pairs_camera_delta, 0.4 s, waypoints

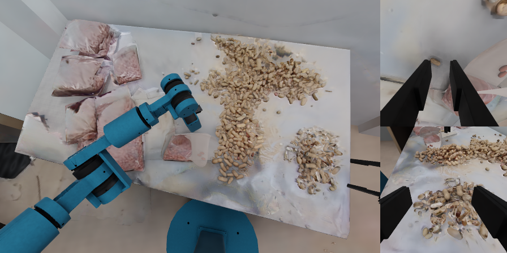R 498 144 533, -73 -10 68, 35 -91 24, 71. L 5 -24 732, 18 29 94, 46 82 -34, 22. Camera 751, -14 -31 -94

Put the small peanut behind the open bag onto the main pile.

R: position x=+0 y=+0 z=+0 grip=+1 | L: position x=-16 y=+7 z=+20 rotation rx=-1.0 ry=-1.8 rz=+1.3 grip=+1
